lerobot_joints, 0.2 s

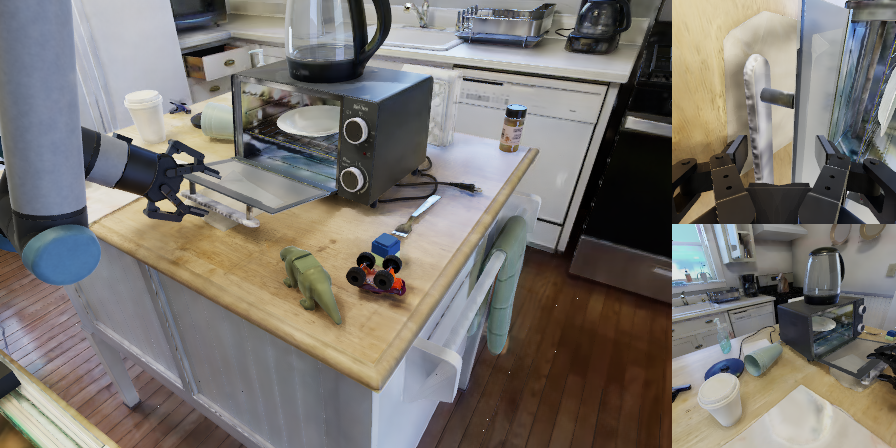R joints -192 -49 154 -248 -99 -95, 443 0 52, 73 -32 -60, 62 -5 79, 60. Camera 2 -557 419, 70 45 -55, 53 -85 -2
{"j1.pos": -192.2, "j2.pos": -49.0, "j3.pos": 153.9, "j4.pos": -247.6, "j5.pos": -99.3, "j6.pos": -94.6, "grip.pos": 70}

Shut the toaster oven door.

{"j1.pos": -193.1, "j2.pos": -55.6, "j3.pos": 153.7, "j4.pos": -240.5, "j5.pos": -97.3, "j6.pos": -95.1, "grip.pos": 71}
